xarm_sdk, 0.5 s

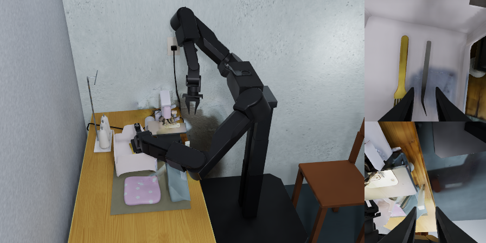R 243 -25 187, 7 34 -94, -99 17 -1, 26. L 513 85 53, 14 -54 -83, -96 -27 2, 31. Camera 444 1510 1188, -8 -82 -56, -100 10 0
right.set_servo_cartesian([243.1, -24.9, 186.8, -179.5, 20.4, -99.4])
right.set_gripper_position(222)
left.set_servo_cartesian([513.0, 84.7, 52.5, 178.7, -33.9, -73.4])
left.set_gripper_position(260)

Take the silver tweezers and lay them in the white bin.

right.set_servo_cartesian([242.9, -24.9, 186.8, -179.5, 20.4, -99.4])
right.set_gripper_position(226)
left.set_servo_cartesian([460.9, 106.1, 157.6, 179.4, -35.2, -74.6])
left.set_gripper_position(272)
